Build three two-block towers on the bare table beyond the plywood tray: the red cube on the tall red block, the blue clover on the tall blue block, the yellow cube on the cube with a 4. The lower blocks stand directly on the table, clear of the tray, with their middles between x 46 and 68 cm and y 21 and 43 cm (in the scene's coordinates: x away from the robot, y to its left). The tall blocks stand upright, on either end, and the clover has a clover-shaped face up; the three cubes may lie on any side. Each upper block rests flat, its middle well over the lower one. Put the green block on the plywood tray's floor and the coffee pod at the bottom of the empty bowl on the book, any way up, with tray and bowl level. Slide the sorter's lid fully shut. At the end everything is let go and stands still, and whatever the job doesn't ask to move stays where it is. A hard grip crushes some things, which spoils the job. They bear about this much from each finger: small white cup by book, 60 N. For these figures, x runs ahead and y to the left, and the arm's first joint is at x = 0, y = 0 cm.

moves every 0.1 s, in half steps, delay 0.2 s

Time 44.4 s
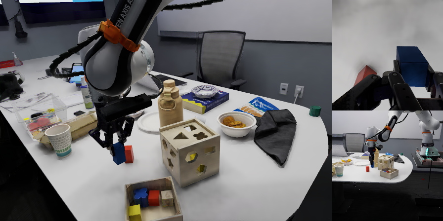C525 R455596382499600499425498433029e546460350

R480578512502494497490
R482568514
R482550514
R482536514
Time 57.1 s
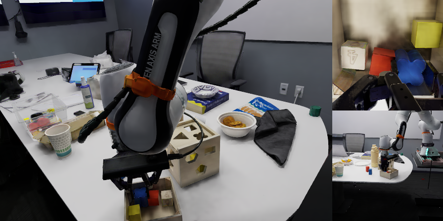C525 R473610355499600499401499484036e546456336

R508362526502480497490
R490380555504460495490
R462418592505440494490
R434450618503432492490
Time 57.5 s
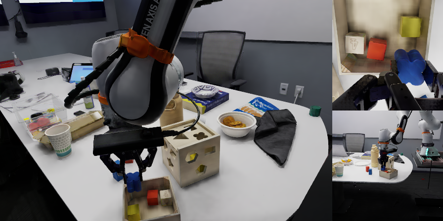C525 R470593356497600499403497477036e551449337

R424474624502432494490
R422490617502434494490
R434514591502444494490
R446530569502452494490
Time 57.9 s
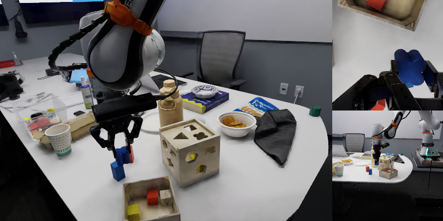C525 R460586374498600499415497447036e551450344

R464544540504468495490
R480550520504482495490
R492546507505490494490
R496538502504494495490
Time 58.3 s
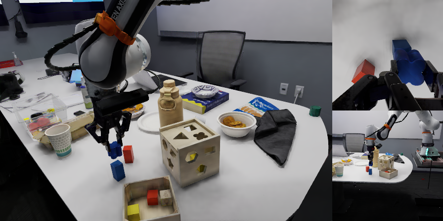C525 R453592383498600498426497433036e546459350

R496520502505494496490
R496504505504496498490
R498494506506496499490
R499488507506496499490
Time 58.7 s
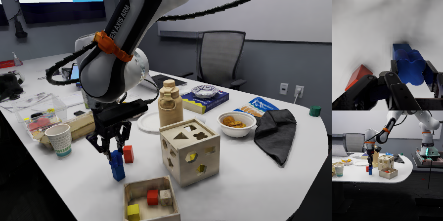C525 R453598382500600498427498432036e544464351

R501488506506496499490
R504488505504496498490
R505490504
R504490501
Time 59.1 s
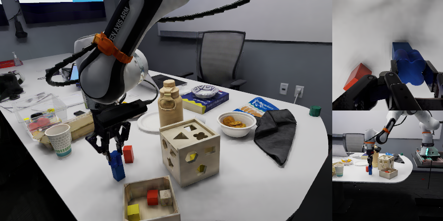C525 R452598382500600499428499431036e544464351

R504496501
R506500499
R506504499
R506508499
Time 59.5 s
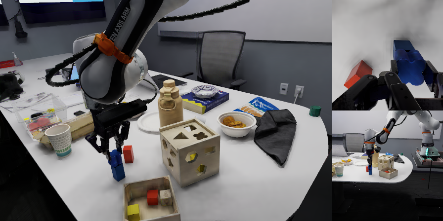C525 R452598383500600500428500430036e544464351

R504508498
R504508498
R506508499
R504508498
R504508498
R504508498
R504506498
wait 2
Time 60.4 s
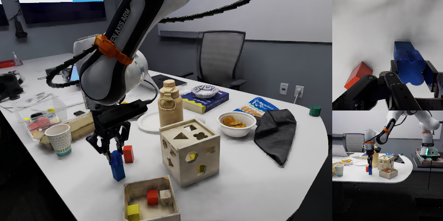C525 R453599383500600500428500430036e543465351

hold
hold
hold
hold
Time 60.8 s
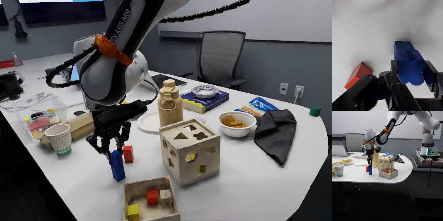C525 R453599383500600500428500431036e543465351

R501502498500500500521
R501502498500500500521
R501502498500500500521
R500500500500500500514
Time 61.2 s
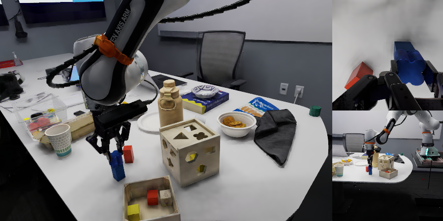C525 R453599383500600500428500431043e543465351

R499496502502500501506
R498492503
R498492503
R498492503
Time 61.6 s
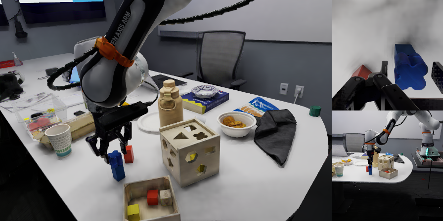C525 R453600382501600500428500431057e543465351

R499492502
R499492502
R500494500
R502494501
R512478497
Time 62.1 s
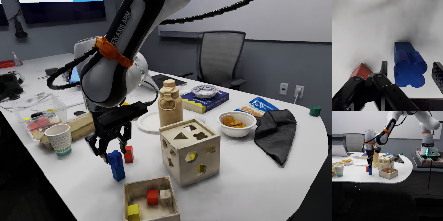C525 R452599383500600500428500431057e543465351

R523460493
R531438489
R534420486
R550434468500478497500
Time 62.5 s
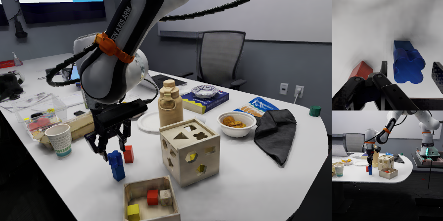C525 R453596383499600500428500431057e545461351

R564456451500458497500
R592490427499438494500
R609514415498426496500
R624526412498422499500
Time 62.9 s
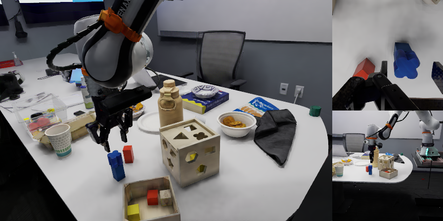C525 R459588378500600501438501421057e550453349

R630528411497420500500
R627522419497424500481
R620516426497428500481
R603508439497436500483
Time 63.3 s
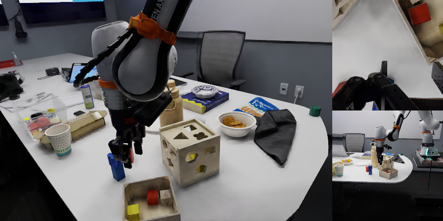C525 R475594364501600501472501404056e555446347

R589506447499442502493
R564512466499458502500
R543522480499470502500
R522516494499482502500
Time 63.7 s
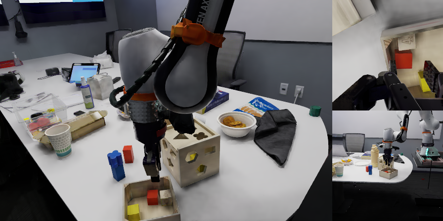C525 R489597355501600500500500400038e559442346

R507510501499488502500
R498504506499492502500
R495502506499494502500
R495502506
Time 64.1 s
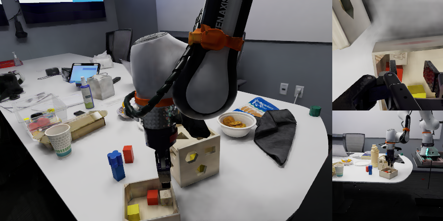C525 R492598353501600500506500400038e559442346

R495502506
R495502506
R495504504
R497504500
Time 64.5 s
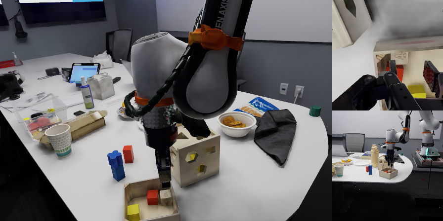C525 R492598354501600500507500400038e559442346

R497504498
R497504498
R497504498
R497504500
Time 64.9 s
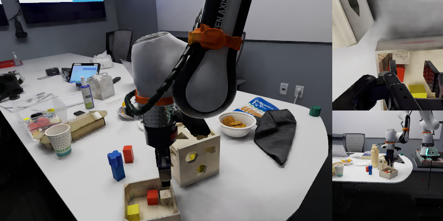C525 R492598354501600500508500400038e559442347

R497504500
R497502500
R497502500
R496500502
R496500502
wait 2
